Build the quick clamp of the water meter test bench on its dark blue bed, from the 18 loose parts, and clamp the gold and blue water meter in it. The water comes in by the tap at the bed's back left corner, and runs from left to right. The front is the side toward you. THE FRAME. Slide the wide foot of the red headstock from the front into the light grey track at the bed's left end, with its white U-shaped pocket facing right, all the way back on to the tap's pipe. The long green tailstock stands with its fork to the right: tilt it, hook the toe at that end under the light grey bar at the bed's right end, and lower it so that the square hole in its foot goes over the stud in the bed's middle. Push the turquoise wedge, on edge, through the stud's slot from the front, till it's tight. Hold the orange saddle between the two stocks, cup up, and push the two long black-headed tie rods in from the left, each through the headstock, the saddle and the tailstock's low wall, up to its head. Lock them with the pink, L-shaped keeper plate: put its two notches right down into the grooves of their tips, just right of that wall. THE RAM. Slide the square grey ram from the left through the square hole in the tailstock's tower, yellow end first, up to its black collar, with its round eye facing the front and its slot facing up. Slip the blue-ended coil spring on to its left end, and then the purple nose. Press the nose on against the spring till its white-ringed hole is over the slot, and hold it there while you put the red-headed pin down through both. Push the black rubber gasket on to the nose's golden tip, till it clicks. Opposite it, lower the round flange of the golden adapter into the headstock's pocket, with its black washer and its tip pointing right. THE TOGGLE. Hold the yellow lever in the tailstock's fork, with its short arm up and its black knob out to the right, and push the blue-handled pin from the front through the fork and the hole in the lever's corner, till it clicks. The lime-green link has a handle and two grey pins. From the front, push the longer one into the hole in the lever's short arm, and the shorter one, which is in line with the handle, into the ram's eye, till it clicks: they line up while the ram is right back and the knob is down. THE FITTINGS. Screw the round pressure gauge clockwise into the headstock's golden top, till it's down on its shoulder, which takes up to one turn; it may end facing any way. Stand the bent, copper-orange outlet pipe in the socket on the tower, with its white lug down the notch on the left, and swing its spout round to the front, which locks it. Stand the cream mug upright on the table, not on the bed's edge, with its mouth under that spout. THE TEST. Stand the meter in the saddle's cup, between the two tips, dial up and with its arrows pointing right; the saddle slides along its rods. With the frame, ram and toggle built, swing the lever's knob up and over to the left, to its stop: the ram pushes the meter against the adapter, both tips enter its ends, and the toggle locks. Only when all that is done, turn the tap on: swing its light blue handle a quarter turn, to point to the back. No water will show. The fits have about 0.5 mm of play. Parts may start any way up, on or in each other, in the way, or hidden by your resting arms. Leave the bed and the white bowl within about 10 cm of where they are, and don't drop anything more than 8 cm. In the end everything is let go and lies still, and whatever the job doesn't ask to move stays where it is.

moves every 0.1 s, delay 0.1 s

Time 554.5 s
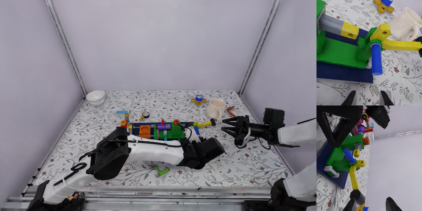C539 R570626367408515536494403523036 L545645361525549583589455500029

R471503481469493502500 L469442509499505502500
R474503485472495501500 L464445519498508505500
R477502488475496500500 L460451527497509508500
R478502489478496499500 L457460532496510510540
R478500490480496499500 L457466531495512511540
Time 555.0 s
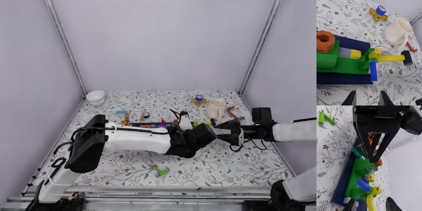C539 R560628359405522520492415552036 L536629364529552580591458494035

R477500491481496498500 L458471527495514512526
R476501491481496497500 L459473526495515512500
R475502492481496497500 L459475527495516512500
R476503492481496497500 L459476527495516511500
R475506492480497496500 L458480528494516511500
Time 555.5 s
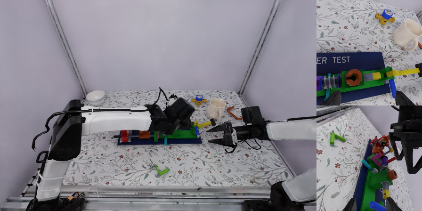C539 R551629354404527508485427567036 L522622376532562572594470484068

R475508492479497495500 L458483527494517511500
R474509492479497494500 L459485525494517511500
R474510493479497494500 L460487525495517511500
R474511493480497493500 L461487525495518510500
R474512492480497493500 L463483526496518508500
